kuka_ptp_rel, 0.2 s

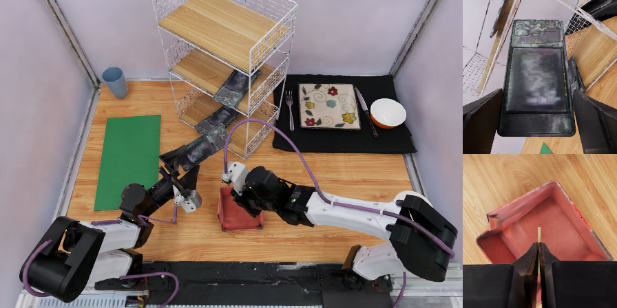R joints 59 79 43 -4 -1 0, 191 5 99, 38 64 -66, 86 -52 0, 2. L joints -21 71 4 74 28 60, 284 140 184, 66 -75 10, -29 -37 -89, 75. Camera -162 5 971, 51 2 -86, 1 -100 -2

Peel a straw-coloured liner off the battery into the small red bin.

R: GRIP(22.8)
L: PTP_REL {A1 0.20, A2 0.22, A3 -0.07, A4 -0.03, A5 0.21, A6 -10.88}
L: GRIP(34.4)
